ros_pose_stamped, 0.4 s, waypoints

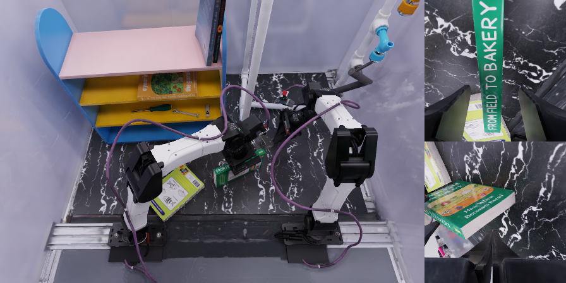R 316 -197 127, 4 68 -74, 17 -73 -66, 0. L 213 -40 131, 13 -24 -96, -91 -41 -2, 59. Camera -181 18 963, 51 2 -86, 0 -100 -3
right_pose: {position: {x: 0.3155, y: -0.1969, z: 0.1273}, orientation: {x: -0.929, y: -0.074, z: -0.049, w: 0.360}}
right_gripper: {position: 0.0000}
left_pose: {position: {x: 0.2129, y: -0.0403, z: 0.1308}, orientation: {x: 0.832, y: -0.538, z: 0.121, w: 0.066}}
left_gripper: {position: 0.0594}

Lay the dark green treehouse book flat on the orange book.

right_pose: {position: {x: 0.3155, y: -0.1968, z: 0.1273}, orientation: {x: -0.930, y: -0.073, z: -0.049, w: 0.357}}
left_pose: {position: {x: 0.2149, y: -0.0383, z: 0.1188}, orientation: {x: 0.837, y: -0.530, z: 0.121, w: 0.051}}
left_gripper: {position: 0.0565}
